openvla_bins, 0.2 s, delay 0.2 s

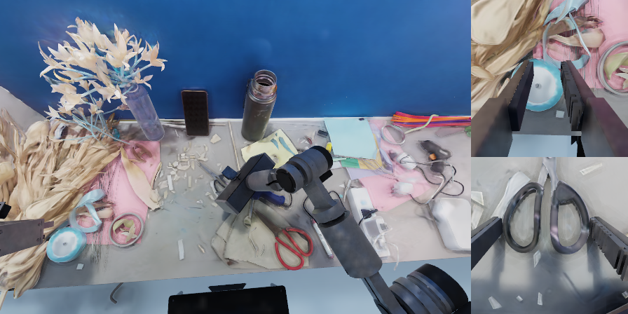R -29 85 631, -40 15 90, 61 -70 38, 68. L -423 148 439, -9 16 98, 99 -5 10, 21. Camera 622, 6 -44 -90

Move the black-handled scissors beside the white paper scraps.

129 124 120 128 128 128 74 128 128 128 128 128 128 55
